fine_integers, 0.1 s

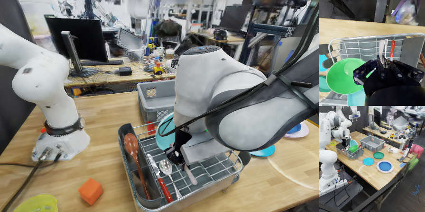R 445 415 132, -3 -1 -100, -7 100 -1, 13. Camera 186 576 545, 80 -23 -56, -27 -96 2
44473,41462,13155,1113,-31134,209,1343

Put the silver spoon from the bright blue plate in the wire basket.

45042,41994,10468,1117,-31348,-27,4
